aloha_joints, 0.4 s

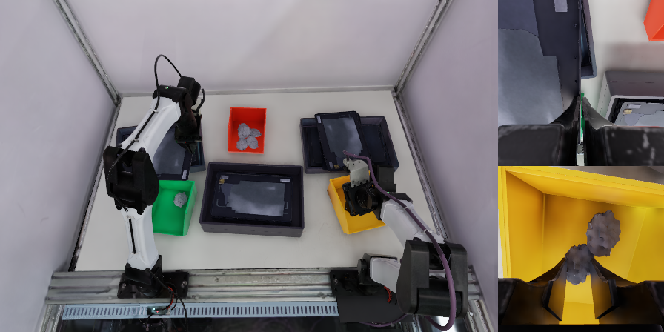R joints -6 66 26 -20 -14 -22, 235 -302 24, 51 19 -84, 35 -94 0, 29. L joints -15 119 110 -70 -4 -12, 400 208 126, 19 2 -98, -4 -100 -2, 2. Camera -174 -1 953, 52 3 -85, -1 -100 -3
[-0.255, 2.083, 1.922, -1.229, -0.077, -0.207, 0.03, -0.097, 1.149, 0.455, -0.350, -0.249, -0.386, 0.34]

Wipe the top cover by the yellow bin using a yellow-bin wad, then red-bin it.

[-0.480, 1.812, 1.582, -1.100, 0.042, 0.204, 0.00, -0.105, 1.065, 0.541, -0.520, -0.260, -0.392, 0.14]
